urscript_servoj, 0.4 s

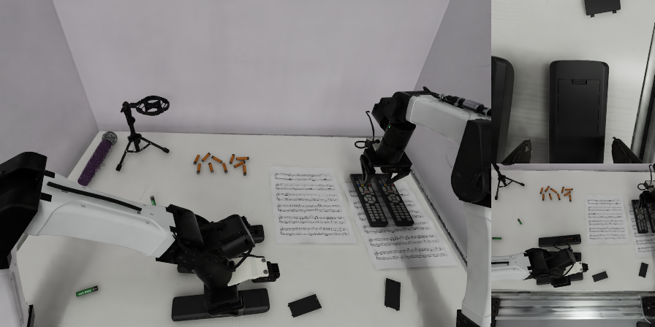R joints 6 125 110 -72 0 3, 433 -356 94, 4 0 -100, -5 100 -1, 62. L joints -69 106 64 -28 5 13, 132 23 34, 4 -34 -94, -99 -13 1, 68. Camera -176 7 670, 76 0 -65, 1 -100 2
servoj([0.1008, 2.1879, 1.9199, -1.2564, 0.0025, 0.0560]) # right
rq_move(86) # right
servoj([-1.2047, 1.8518, 1.1229, -0.4844, 0.0872, 0.2190]) # left
rq_move(69) # left

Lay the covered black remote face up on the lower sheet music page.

servoj([-1.2153, 1.8398, 1.1575, -0.5054, 0.0840, 0.2362]) # left
